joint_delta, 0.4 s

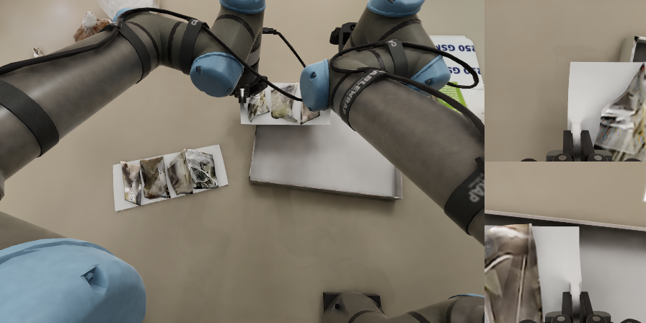R joints -73 -110 -104 -57 91 16, 580 -261 88, 1 0 -100, 2 -100 0, 9. L joints -108 -119 -89 -63 90 -19, 576 -13 89, -1 0 -100, 2 -100 0, 9. Camera 216 -28 695, 28 2 -96, 3 -100 -1

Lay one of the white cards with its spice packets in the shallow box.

R472508489503500485491 L477482528489503491491
